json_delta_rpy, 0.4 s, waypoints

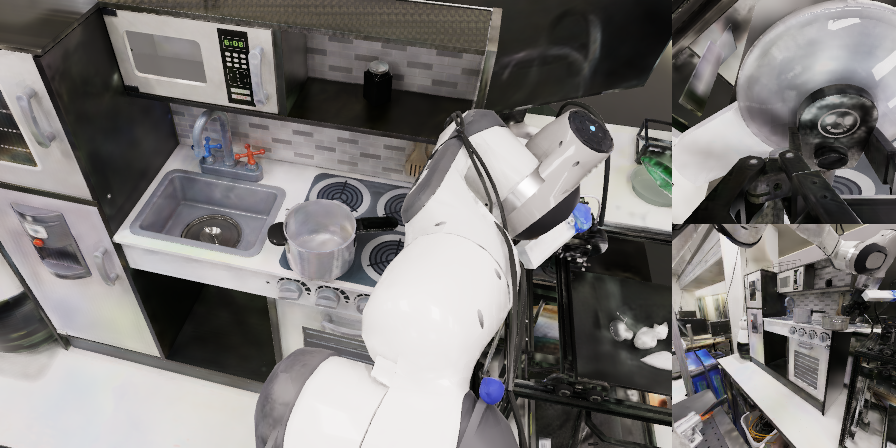R 752 -158 550, 26 31 -91, -77 64 0, 49. Camera 51 -51 1294, 68 12 -73, 17 -99 0

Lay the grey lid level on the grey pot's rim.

{"arm": {"position": {"x": -10.7, "y": -33.6, "z": 46.4}, "rotation": {"roll": 0.3, "pitch": 0.2, "yaw": 16.0}, "grip": 0.10}}
